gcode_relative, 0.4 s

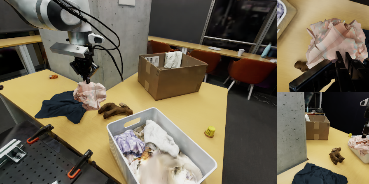R 529 58 316, -1 0 -100, -28 96 1, 9. Camera 173 -428 619, 74 42 -53, 53 -84 7

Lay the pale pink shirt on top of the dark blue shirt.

G91 G1 X8.9 Y55.4 Z-20.0 A-0.1 B-0.2 C3.0 S0.0
